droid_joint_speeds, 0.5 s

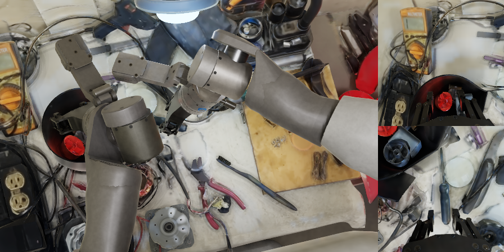R joints 43 13 -67 -67 21 58 26, 440 22 65, 13 31 -94, 89 -46 -3, 31. L joints -9 -4 22 -91 -44 52 77, 457 188 133, 48 42 -77, 35 -90 -28, 42. Camera 123 43 965, 31 -6 -95, -19 -98 0

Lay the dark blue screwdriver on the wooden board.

[0.05, -0.01, -0.07, 0.02, 0.11, 0.00, -0.07, 0.55, 0.46, 0.27, -0.13, -0.91, -0.22, 0.01, -0.29, 0.42]
